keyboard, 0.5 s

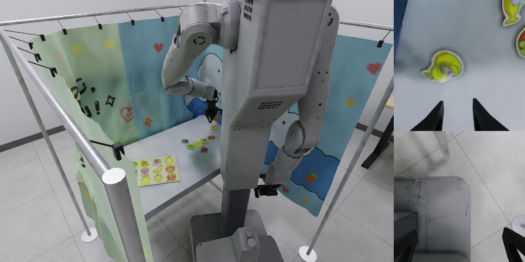R 417 1178 1011, -5 92 38, 99 0 12, 89. L 102 896 1446, 1 100 -1, -45 -1 -89, 31. Base. Head 17 69. Camera 968, 0 56 83, 100 0 0

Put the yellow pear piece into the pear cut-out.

L> d3 f11 w4 q1 z2
